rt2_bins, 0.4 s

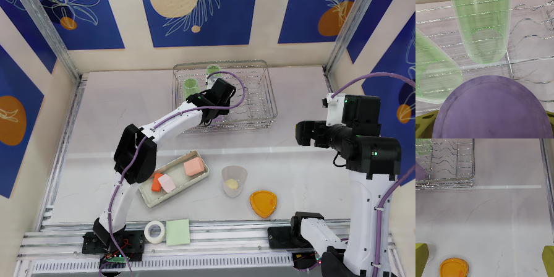R 214 -319 338, 66 -1 -75, -2 -100 0, 92. L 475 -39 137, 71 -6 -70, -11 -99 -2, 68. Camera -169 -18 968, 50 0 -86, -2 -100 -2

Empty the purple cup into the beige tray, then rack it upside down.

0 128 128 128 128 128 128 0 127 128 139 128 125 127 34
